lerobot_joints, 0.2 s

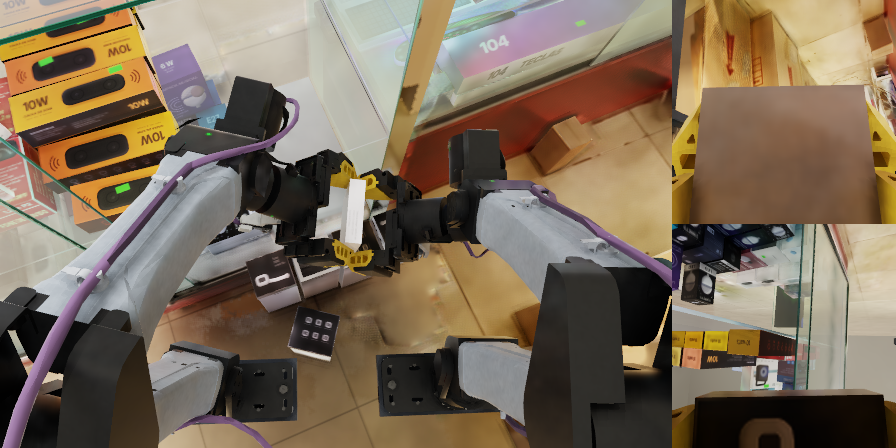R joints -3 80 28 -27 -59 97, 210 -29 548, 14 85 -51, -99 11 -8, 81. L joints -15 79 45 -43 44 -102, 208 -17 587, -3 -72 -70, 99 -12 8, 80. Camera 2 16 1156, 33 -3 -94, -4 -100 2
{"right_j1.pos": -2.6, "right_j2.pos": 80.0, "right_j3.pos": 28.3, "right_j4.pos": -27.2, "right_j5.pos": -58.6, "right_j6.pos": 97.4, "right_grip.pos": 87, "left_j1.pos": -15.3, "left_j2.pos": 78.6, "left_j3.pos": 44.8, "left_j4.pos": -43.4, "left_j5.pos": 44.4, "left_j6.pos": -101.6, "left_grip.pos": 87}

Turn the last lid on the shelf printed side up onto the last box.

{"right_j1.pos": -2.6, "right_j2.pos": 80.0, "right_j3.pos": 28.3, "right_j4.pos": -27.2, "right_j5.pos": -58.6, "right_j6.pos": 97.4, "right_grip.pos": 66, "left_j1.pos": -15.3, "left_j2.pos": 78.6, "left_j3.pos": 44.8, "left_j4.pos": -43.4, "left_j5.pos": 44.4, "left_j6.pos": -101.6, "left_grip.pos": 70}
